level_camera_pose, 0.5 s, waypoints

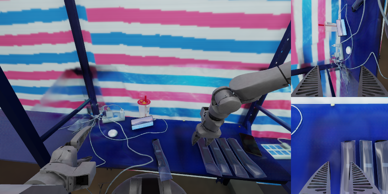R 299 524 462, 3 97 25, 99 0 -10, 59. L -235 391 348, 0 38 93, -3 93 -38, 119. Base. Camera 565, 0 45 89, 100 0 0
R575631366503597525599500490059 L441598337500538593497593462119 B500500500

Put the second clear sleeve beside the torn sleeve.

R583631367503597526599500488060
